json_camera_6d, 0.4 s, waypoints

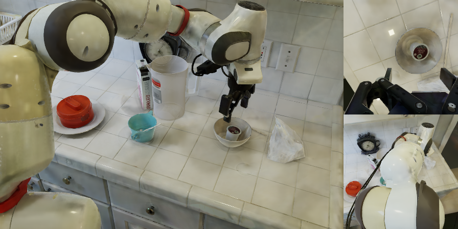R 196 -1 1009, 1 76 65, 67 -49 56, 89. Camera 771, 0 -78 -62
{"arm": {"position": [0.196, -0.001, 1.009], "rotation": [-0.739, -0.431, 0.517, 0.673, -0.485, 0.558], "gripper": 0.089}}

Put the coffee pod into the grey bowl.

{"arm": {"position": [0.188, 0.005, 1.002], "rotation": [-0.727, -0.427, 0.538, 0.687, -0.456, 0.566], "gripper": 0.089}}
